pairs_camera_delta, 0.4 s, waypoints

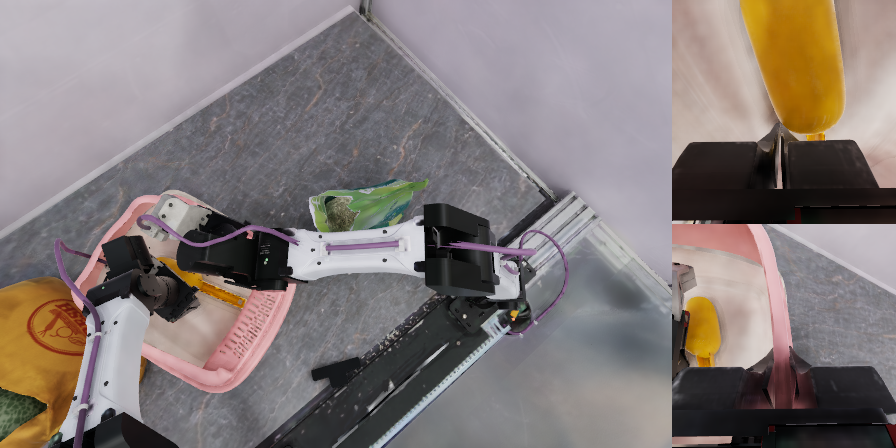R -231 -2 692, -64 -42 64, 52 -85 -4, 13. L -304 164 769, -9 16 98, 64 -75 18, 0. Camera 801, 0 -27 -96

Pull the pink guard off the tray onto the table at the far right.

R: position x=-8 y=-5 z=-7 rotation rx=-0.7 ry=-2.8 rz=+2.8 grip=-13 | L: position x=-4 y=+7 z=+7 rotation rx=-1.0 ry=-0.9 rz=-0.3
